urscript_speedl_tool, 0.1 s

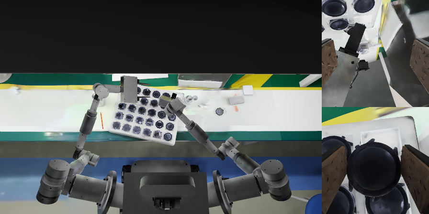R 101 1271 490, 16 82 55, 96 1 -30, 47. L -61 1175 504, 82 54 19, -1 -31 95, 65. Camera 1369, 2 95 32, 100 -2 0

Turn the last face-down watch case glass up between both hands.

speedl(in_tool([0.007, 0.018, 0.018, 0.00, 0.00, 0.00]), a=5) # right
rq_move(140) # right
speedl(in_tool([0.000, 0.000, 0.000, 0.00, 0.00, 0.00]), a=5) # left
rq_move(47) # left
